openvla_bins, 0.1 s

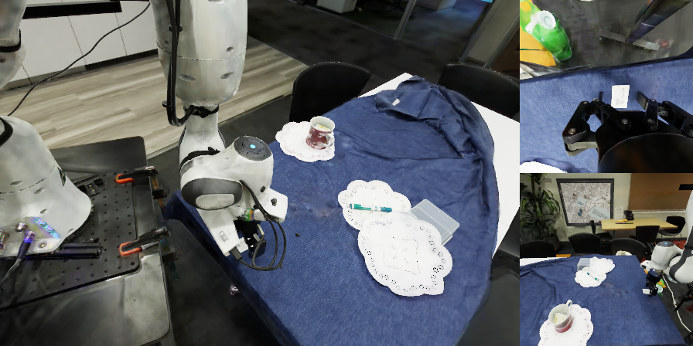R -42 190 741, -9 69 71, -55 -63 55, 78. Camera 677, 9 -69 -72

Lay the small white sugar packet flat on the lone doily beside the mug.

128 128 128 128 128 128 225
